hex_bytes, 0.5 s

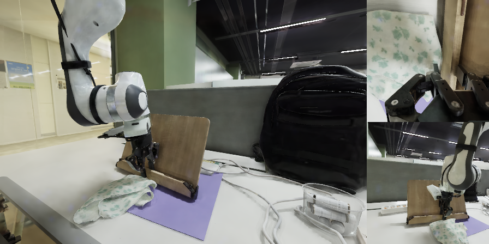R -128 253 521, 11 98 17, 55 -20 81, 37. Camera 303, 0 13 99, 100 -2 0

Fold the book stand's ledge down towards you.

8027597CB9517FC80F969
